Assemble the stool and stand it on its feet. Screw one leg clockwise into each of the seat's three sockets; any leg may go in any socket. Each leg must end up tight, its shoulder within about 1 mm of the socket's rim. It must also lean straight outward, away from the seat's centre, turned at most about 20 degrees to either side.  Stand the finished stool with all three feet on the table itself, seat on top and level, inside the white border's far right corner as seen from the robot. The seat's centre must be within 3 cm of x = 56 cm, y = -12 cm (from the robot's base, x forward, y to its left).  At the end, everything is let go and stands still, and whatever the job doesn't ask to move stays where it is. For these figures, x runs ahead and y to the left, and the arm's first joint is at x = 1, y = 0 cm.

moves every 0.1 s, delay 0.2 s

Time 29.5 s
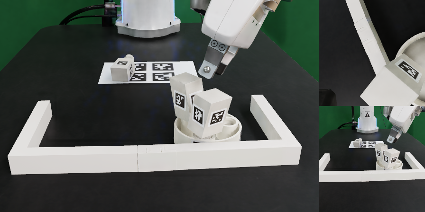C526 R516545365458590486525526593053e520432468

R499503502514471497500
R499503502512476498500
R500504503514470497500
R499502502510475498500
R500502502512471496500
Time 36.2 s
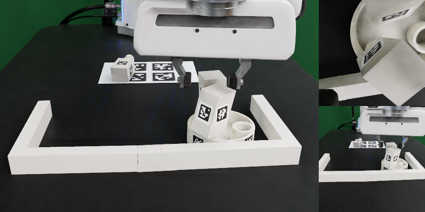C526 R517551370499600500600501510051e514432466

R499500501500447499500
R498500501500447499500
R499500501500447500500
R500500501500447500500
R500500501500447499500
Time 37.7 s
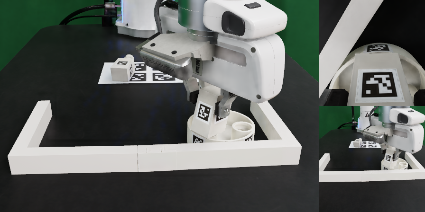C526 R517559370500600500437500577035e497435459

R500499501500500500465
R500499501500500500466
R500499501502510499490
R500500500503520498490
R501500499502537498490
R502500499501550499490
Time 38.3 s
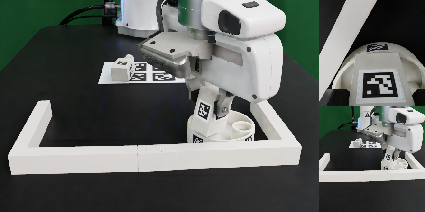C526 R517559370501600503449499586034e498435459

R504501501500555501490
R504500501500556501490
R501500500499556501490
R500501500499555500490
R500501500499555500490
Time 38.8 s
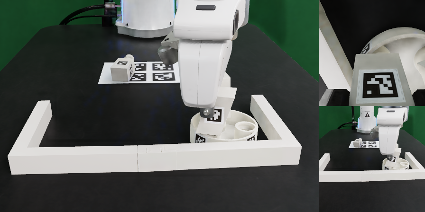C526 R518559370504600501546498589034e505435460

R501501500500556500490
R501501499500556501490
R501501498500556501490
R501501498500556501490
R500500498500556501490
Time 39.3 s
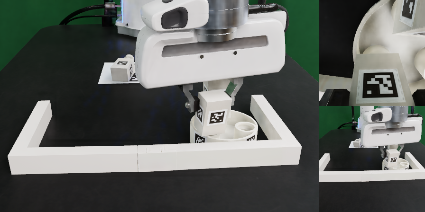C526 R518559370502600498600498503034e514435462

R499500498500554501490
R500500498500552501490
R500500498500545501490
R500499497499539501490e511505502
R499498495498527500490e505503501
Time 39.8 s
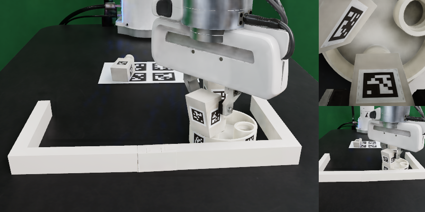C526 R518560371499600499559500419034e523437465

R497498492497517501490
R496498491497508501490
R497498491497503501490
R497499491
R498498491
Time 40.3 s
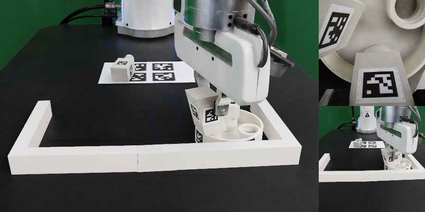C526 R518560372498600500534501406034e526438466

R498498491
R498498491
R498498491
R498498491
R499499496499500500516
R500500500500500500516
R500490500500500500513
R500481502
R495466508504496499500
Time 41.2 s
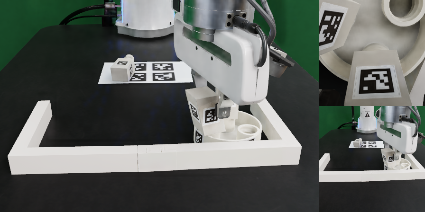C526 R518559372498600500534501406049e524436467

R489461517509492498500
R475473534517484495500
R467488546523478492500
R460504554526475488500
R462508552526475485500
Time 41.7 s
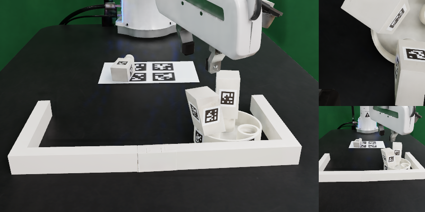C526 R510545385502597523554518418049e518428470

R464511553526476482500
R463514552526477480500
R463517551525479477500
R463518550524481476500
R467520544521485477500
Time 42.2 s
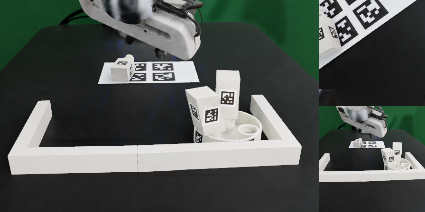C526 R490551414512572568590522461049e507432464

R472523538518488479500
R484522521511493486500
R492519509505496494500
R500508499
Re496500499
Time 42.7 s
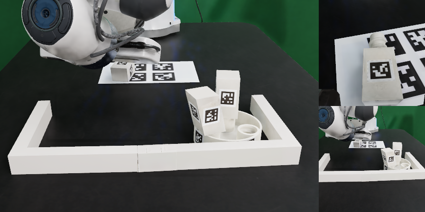C526 R478561431516547587598501481049e500443454

Re495499500
hold
hold
hold
hold
